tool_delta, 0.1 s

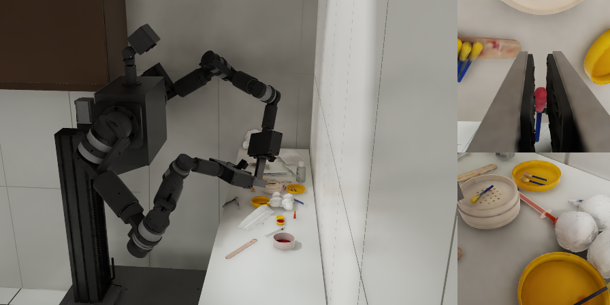R 92 714 1683, 76 41 51, 56 0 -83, 80. L 109 740 1783, -19 86 -47, 46 -35 -82, 5. Camera 800, 0 34 94, 100 0 0

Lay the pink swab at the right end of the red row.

R500500500500500500499 L495464506519512503495
